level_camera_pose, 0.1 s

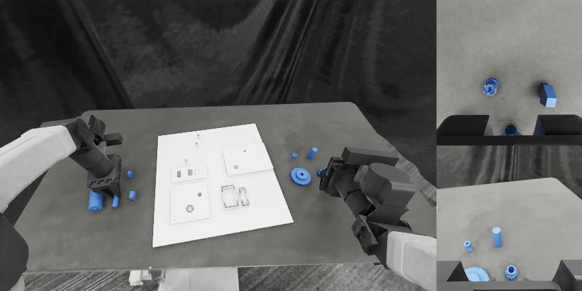R 315 489 258, 16 42 89, 99 0 -17, 36. L -322 530 219, -1 100 4, 98 0 17, 12. Camera 544, -2 79 61, 100 2 0
R579622315516542589599500483036 L420633305499600504598500517012

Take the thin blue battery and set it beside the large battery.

L420632305499600504598500517000
